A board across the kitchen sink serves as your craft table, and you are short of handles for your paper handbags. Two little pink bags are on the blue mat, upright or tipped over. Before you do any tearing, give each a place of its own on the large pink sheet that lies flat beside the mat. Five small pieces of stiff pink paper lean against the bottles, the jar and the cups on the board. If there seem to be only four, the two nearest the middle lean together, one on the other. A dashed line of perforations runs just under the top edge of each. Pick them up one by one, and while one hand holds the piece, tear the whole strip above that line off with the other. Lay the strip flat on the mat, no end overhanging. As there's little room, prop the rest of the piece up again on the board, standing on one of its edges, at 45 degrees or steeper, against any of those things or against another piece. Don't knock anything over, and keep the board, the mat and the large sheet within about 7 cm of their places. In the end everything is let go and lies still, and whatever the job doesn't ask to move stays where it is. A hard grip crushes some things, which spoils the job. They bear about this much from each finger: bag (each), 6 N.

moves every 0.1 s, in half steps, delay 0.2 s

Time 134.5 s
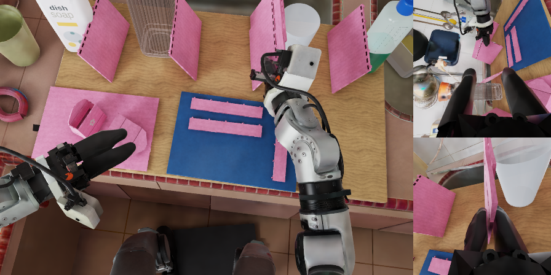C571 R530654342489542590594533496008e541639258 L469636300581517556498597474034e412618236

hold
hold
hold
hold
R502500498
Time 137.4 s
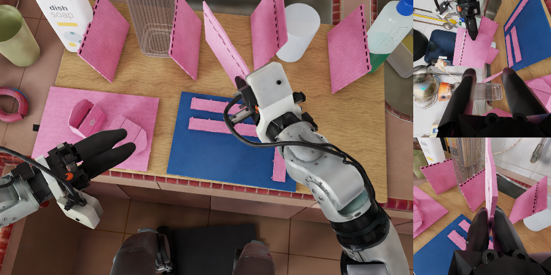C571 R513633323455531584585486551002e556632253 L469636300581517556498597474035e412618236

R453522479580442439498
R459532482582444437498
R463538480578448437498
R465540478576448438498
R475532484557462453498 L520500501
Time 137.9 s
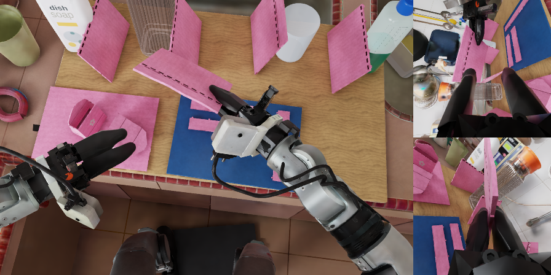C571 R501634317429511569540425553003e560630250 L469636300581517556498597474035e412618236

R485528489538474466498 L540502504
R494516494519488483498 L534502502
R500508500508496492498 L516504501
R502500504 L502504498
R504500506
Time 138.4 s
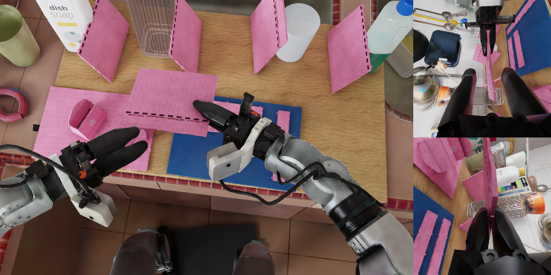C571 R495639313417511554505404528003e559629253 L474636300581516557499597474035e413621237

R504498506
R504498506
R502496504
R502498504
R502498502
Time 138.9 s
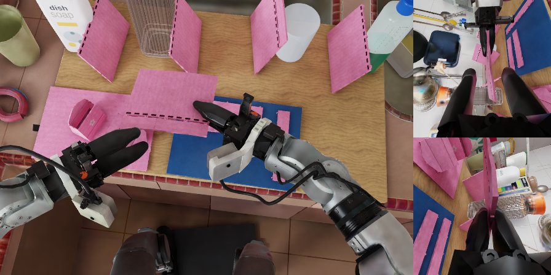C571 R495640313417512554505404528003e558629254 L474636300581517557498597474035e413621237

R502498502
hold
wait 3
L523506515
L546512529498500496500
L556518537498498494494
